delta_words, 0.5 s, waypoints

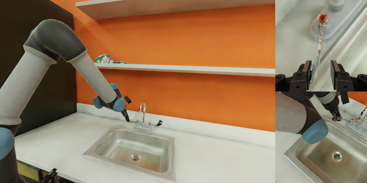R -64 361 830, 38 89 24, 39 8 -92, 26. Camera 456, 1 17 99, 100 -5 0

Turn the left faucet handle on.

R right 13 up 1 near 23 tipnear 7 ccw 17 tipright 4
